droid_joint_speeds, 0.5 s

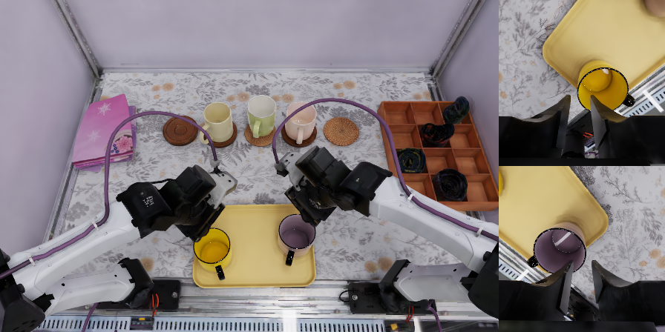R joints 48 71 56 -48 -1 0, 171 -103 134, 29 35 -89, 76 -65 -1, 29. L joints -52 57 48 -54 -2 -7, 135 147 133, 33 -32 -89, -69 -72 0, 29. Camera -187 14 954, 51 3 -86, 2 -100 -2

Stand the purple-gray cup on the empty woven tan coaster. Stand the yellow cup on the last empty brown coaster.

[0.00, 0.02, -0.24, 0.28, 0.01, -0.01, 0.66, 0.01, -0.03, -0.26, 0.24, 0.01, 0.02, 0.66]
